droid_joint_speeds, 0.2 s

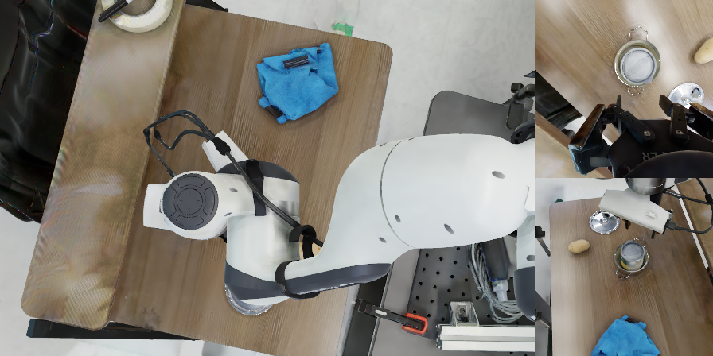R joints -5 48 12 -97 -17 143 -42, 661 77 82, 0 -2 -100, -87 50 -1, 68. Camera 551 118 1175, 4 -12 -99, -95 -30 0

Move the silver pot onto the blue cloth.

[0.00, 0.00, 0.00, 0.01, 0.00, -0.01, 0.00, 0.19]
